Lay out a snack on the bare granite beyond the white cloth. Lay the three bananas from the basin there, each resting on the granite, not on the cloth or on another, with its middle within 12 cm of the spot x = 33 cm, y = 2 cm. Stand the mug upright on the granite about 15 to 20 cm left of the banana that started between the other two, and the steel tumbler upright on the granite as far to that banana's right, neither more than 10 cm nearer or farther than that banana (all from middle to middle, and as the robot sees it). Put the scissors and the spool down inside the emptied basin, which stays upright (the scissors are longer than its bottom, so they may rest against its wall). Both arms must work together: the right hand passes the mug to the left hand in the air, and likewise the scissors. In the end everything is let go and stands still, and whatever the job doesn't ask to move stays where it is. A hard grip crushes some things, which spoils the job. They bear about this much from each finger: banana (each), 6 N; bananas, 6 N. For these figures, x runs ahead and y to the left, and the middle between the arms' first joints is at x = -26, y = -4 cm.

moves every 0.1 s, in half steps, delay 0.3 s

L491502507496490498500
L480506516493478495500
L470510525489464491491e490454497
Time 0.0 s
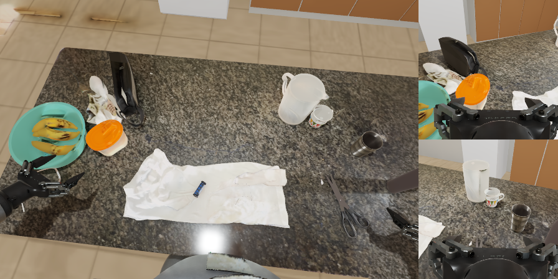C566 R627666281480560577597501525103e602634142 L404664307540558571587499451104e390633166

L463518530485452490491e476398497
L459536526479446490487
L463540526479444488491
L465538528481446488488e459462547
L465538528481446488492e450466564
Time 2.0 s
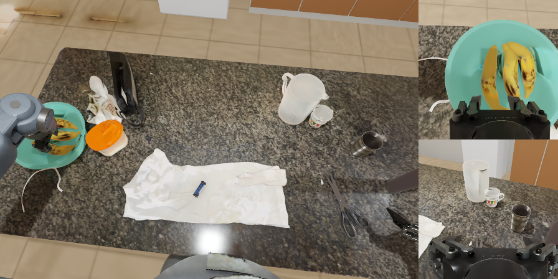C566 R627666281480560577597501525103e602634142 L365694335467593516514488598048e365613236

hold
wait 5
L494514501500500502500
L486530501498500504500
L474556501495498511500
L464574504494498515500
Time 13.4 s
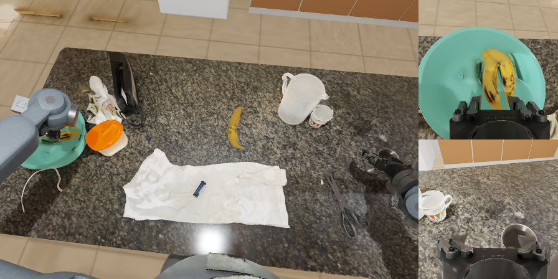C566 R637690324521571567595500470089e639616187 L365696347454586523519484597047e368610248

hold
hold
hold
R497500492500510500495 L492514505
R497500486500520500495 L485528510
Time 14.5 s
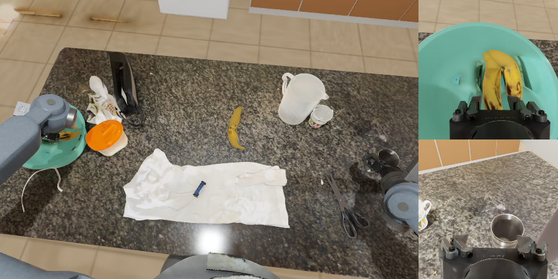C566 R639691318541571558582500442084e641613195 L357708351453586522517484597047e369611253

R524524503498528498500 L488518501500500500495e500518500
R523520510500514498500 L496508498498500500495
R533534513498506500500 L498500500500500500495
R541546522 L500498502500500500495
R540540516 L500500500500500500495
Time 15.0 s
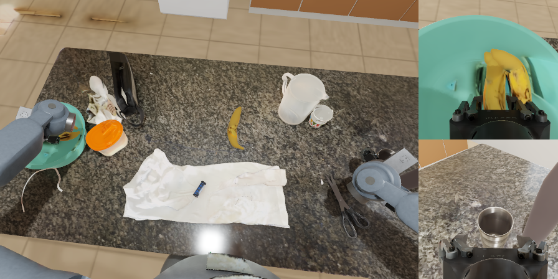C566 R643697318559571539556500417084e643607219 L352717352453586522517484597042e370614256

R529530509 L500500500500500500495
R515514505500502498460 L500500500500500500495
R508506499500502498460 L500500500500500500495
R502502498500500500460 L500482496500500500495
R502502498500500500460 L499464490500500500508
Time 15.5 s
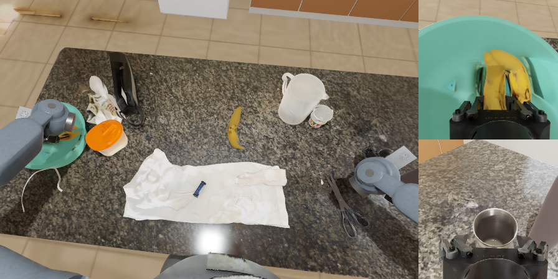C566 R650705322559571538554500416079e642607225 L352717352453586522517485597036e370614255

R502502498500500500460 L497430488
R502502496500500500460 L499410486
L501400494
L504402498
L502422500
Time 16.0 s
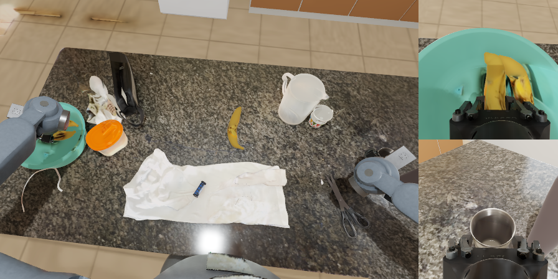C566 R651705322559571538554500416065e642607225 L351708349453586521517486598035e369613251

L500444500
L500474498
L500490502
hold
hold
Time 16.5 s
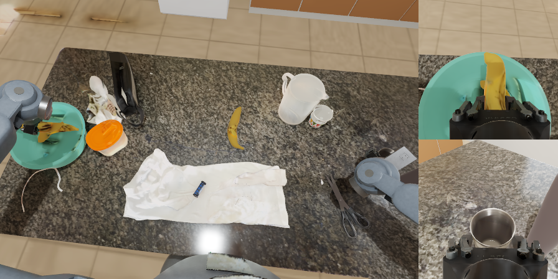C566 R651705322559571538554500416065e642607224 L351689348453586521517485597035e367611245

R498480500498496500490 L524486501500508500500
R496458502498492500490 L551476503500514500500
R475442515502486500490 L593466502502524500500
R453438529504480500490 L620464497502532500500
R416454541504470500490 L640470493502538500500
R395468549504464500490 L646476489500538500500
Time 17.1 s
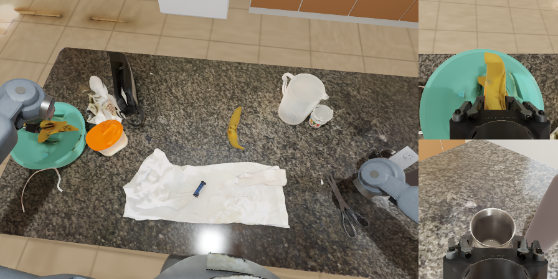C566 R650702321558572539557498418065e643607221 L358686348455586524523485596035e367611244

R377482553502460500490 L647484485500538500500
R375484553504460500490 L648486489502540500500
R373488554502460500490 L648490492500540500500
R374492549502460500490 L648494496500538500500
R375490553502460500490 L649500498500538500500
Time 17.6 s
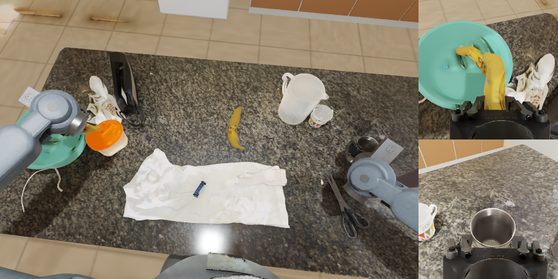C566 R627695330544572554578499438065e642605224 L391680345465586537551485584035e367610244

R375492551502460500490 L647506501502538500500
R375488553502460500490 L645512505500538500500
R377490551502460500490 L642516507500536500500
R379488553504460500490 L638522514500536500500e547476586
R379490553502460500490 L637526518500536500500e555476587
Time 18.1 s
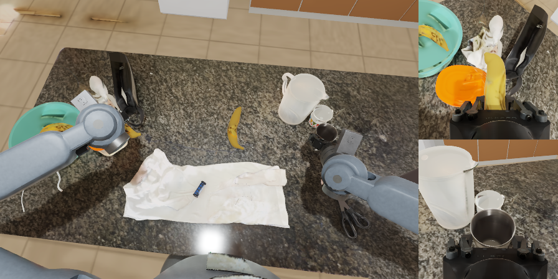C566 R594695342522572566595500469065e639603238 L428680346479586547577484562035e372608258

R381492553502462500490 L633528524500536500500
R383494555504462500490 L632532528500536500500
R408508544504468500490 L628540531498534502500
R431520535502476498490 L627542537500534500500
R466534522502486498490 L623548541500534500500
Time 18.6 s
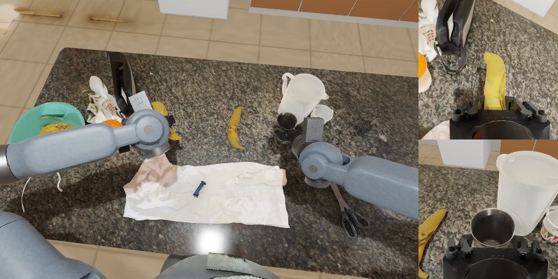C566 R562695353496572569600500505065e632601254 L465686350496585552593484534035e385604279

R486538516502492500490e492526517 L617556540500534502500
R503536508 L600570538500532500500
R501522508 L582582532498530500500e556546536
R499504510504500500522 L540584520498520502500e534544521
R499502506502500500522 L517576510500512500500
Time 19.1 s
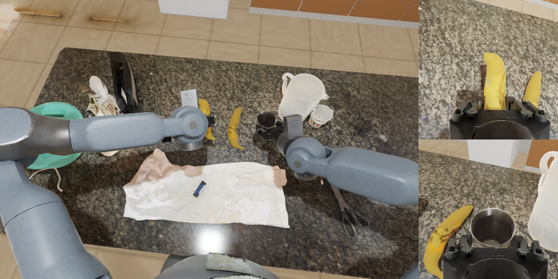C566 R550704358485572568598500521065e626604263 L498698359513585551599484502035e404608297

R500500504500500500519 L501556506
R499494506502500500506 L500540500
R499492506 L500516502500500500514
R499492506 L498506502500500500513
R499494506 L500500502500500500509e506486503
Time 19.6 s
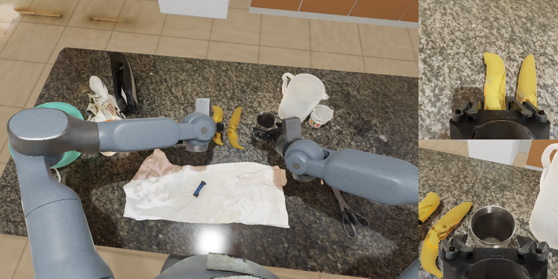C566 R550706358485571568598500521085e626606264 L506715362520586548598484488035e411616301

R498494504 Le506486503
R500496504
hold
hold
hold
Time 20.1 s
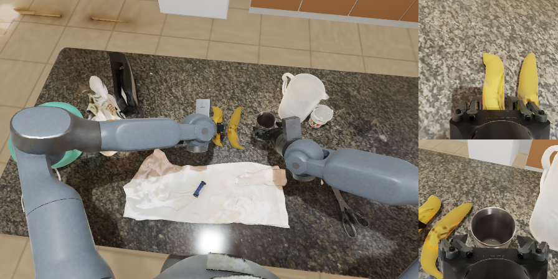C566 R550706359485571569598500521085e626606264 L506717362520586548598484488047e412615301

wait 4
R503484486 L497480488
R507468469 L492458477
R509454451498498500505 L474430465500486500500
R510448439498498500505 L459414456500474498500
R523452449496490498500 L434414461502466496500
R536464458494482497500 L404424470502460496500
R579470484493474495500 L383442480500456498500
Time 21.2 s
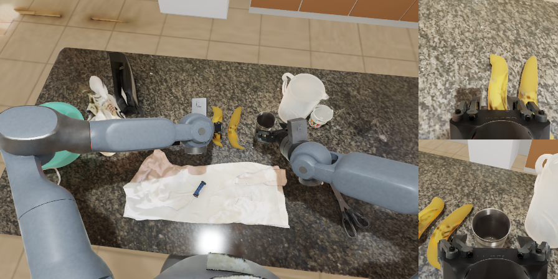C566 R552698353485571569598499521088e630603257 L501707357515586549599485496047e407611299

R606476493489468495500 L378452491500456496500
R638478514489470493500 L373464499500456496500e433502439
R641476523489468491500 L368470504500456498500
R642478533489468491500 L367476502500456498500
R641478541489468491500 L368476504500454496500
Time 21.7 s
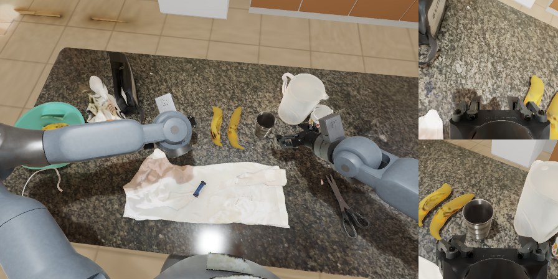C566 R567690346472576558589498545090e639599237 L474692353498586551593482533047e392606287

R640480552491468491500 L368476504500454496500
R637478558491468491500 L364478506500454498500
R621488558491474491500e456474599 L362484506500454498500
R604500555491480493500 L362486506502452498500
R564518539493486493500 L360492507502452498500
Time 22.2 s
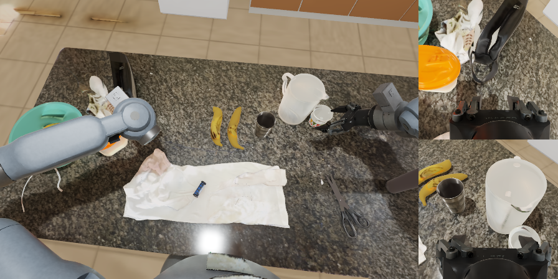C566 R597684354460583539568499573090e637594238 L440686353480586546571481567047e379607272

R537530528495492494500 L360496507500454496500
R511524509496496498500 L358502505500452496500
R506510503 L356506507500450498500
L358518505500452498500
L357528501498452498500
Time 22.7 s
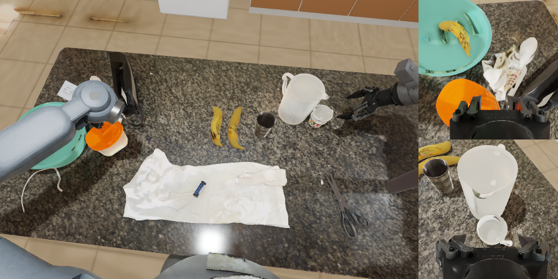C566 R613686364459587527555500584090e628592258 L405684354465587535538479590047e373608261

R498504498 L363540498498452498500
R498504498 L370544504500454498500
L404546502498464498500
L432544501498474500500
L468526501500488500500
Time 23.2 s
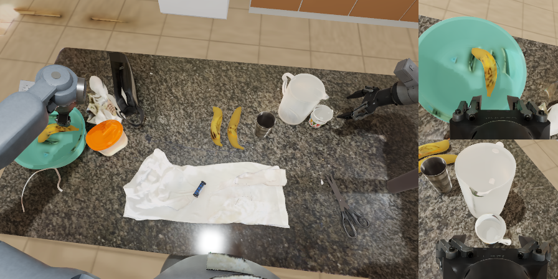C566 R614686364459587527555500583090e628593259 L372690356456588518498479598047e372609260

L486510497
hold
hold
hold
R489522507502492500500 L490516501498500500500
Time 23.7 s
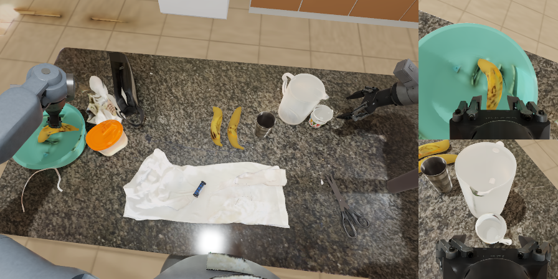C566 R613687364459587527555500583090e627594260 L360697356455588511483479596047e374611263

R477546514502484500500 L480530504496502498500
R464576520500484500500 L465552510494504499500
R463590526500488500500 L453568513492506499500
R470576519 L453570509492504501500e512540521
R481552512 L456564505e512544515
R493520509500502500460 L474550503498500498495
R496508504500500500460 L482536500498500500495
